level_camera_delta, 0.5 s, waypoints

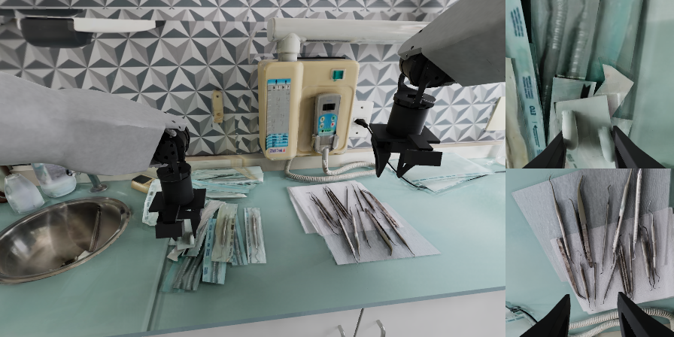R 278 238 455, 2 99 12, -99 0 14, 38. L -148 364 415, 0 100 -1, -99 0 -10, 38. Base. Camera 394, 0 45 89, 100 1 0

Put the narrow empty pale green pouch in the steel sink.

R500500500500500500501 L501385528502501500494 B500500500
